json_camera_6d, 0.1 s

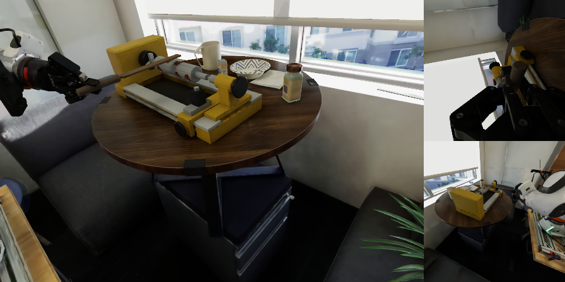R -284 -132 567, 97 22 -7, -10 66 74, 20. Camera 370, -11 -79 -60
{"arm": {"position": [-0.284, -0.132, 0.567], "rotation": [-0.215, 0.715, -0.666, -0.098, 0.662, 0.743], "gripper": 0.020}}

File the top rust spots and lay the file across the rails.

{"arm": {"position": [-0.278, -0.115, 0.583], "rotation": [-0.221, 0.723, -0.654, -0.094, 0.652, 0.752], "gripper": 0.000}}
